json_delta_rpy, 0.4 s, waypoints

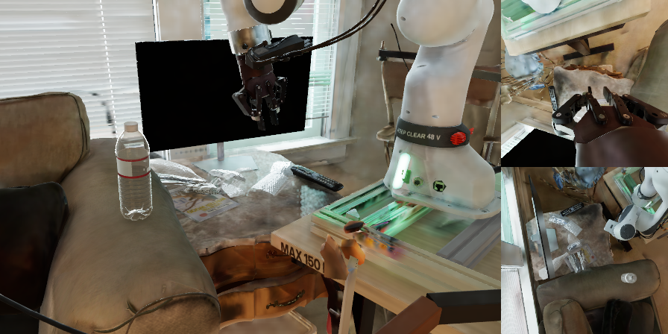R 322 124 537, -12 -19 -97, 18 96 -21, 34. Camera -329 780 781, 68 -63 -36, -68 -73 0

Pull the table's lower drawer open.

{"arm": {"position": {"x": -1.4, "y": 46.3, "z": -135.1}, "rotation": {"roll": -8.4, "pitch": -5.1, "yaw": -5.0}, "grip": 0.04}}
